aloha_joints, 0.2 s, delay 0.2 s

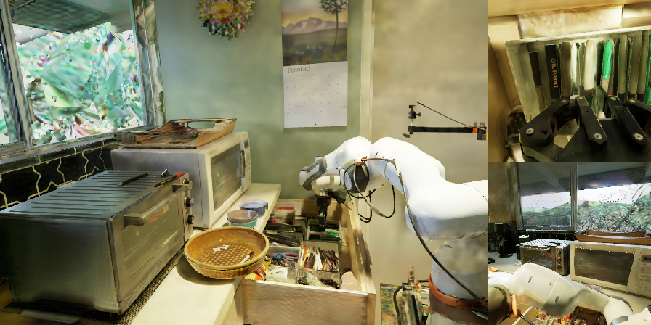R joints -55 73 -11 -47 14 120 -67, 386 -683 90, 0 1 -100, -2 100 1, 23. Camera 190 756 741, 36 -90 -22, -93 -36 -5
[-0.961, 1.279, -0.191, -0.820, 0.249, 2.089, -1.172, 0.26]

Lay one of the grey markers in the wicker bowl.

[-0.959, 1.284, -0.192, -0.822, 0.249, 2.102, -1.170, 0.26]
